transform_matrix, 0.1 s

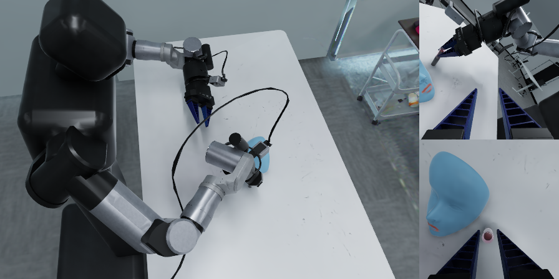R 469 -87 74, 41 29 -87, 57 -82 0, 32. L 322 74 202, 2 -99 -15, -70 -12 71, 41. Camera 230 -629 1144, 9 55 -83, 99 -16 0
right matrix: 0.712 0.570 0.409 0.469 0.492 -0.821 0.289 -0.087 0.501 -0.005 -0.865 0.074; gripper: 0.032
left matrix: 0.718 -0.695 0.019 0.322 -0.093 -0.123 -0.988 0.074 0.689 0.708 -0.153 0.202; gripper: 0.041

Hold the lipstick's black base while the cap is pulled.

right matrix: 0.708 0.571 0.416 0.462 0.489 -0.821 0.294 -0.091 0.510 -0.004 -0.860 0.088; gripper: 0.040
left matrix: 0.718 -0.695 0.019 0.322 -0.094 -0.124 -0.988 0.074 0.689 0.708 -0.154 0.202; gripper: 0.042
